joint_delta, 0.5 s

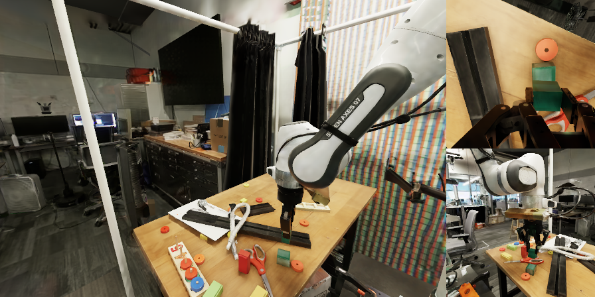R joints 3 -14 -2 -163 -2 149 -18, 358 4 112, -2 -1 -100, -35 94 -1, 32. Camera 114 478 511, 73 -64 -24, -66 -75 -3

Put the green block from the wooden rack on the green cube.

R512517501492522534502468
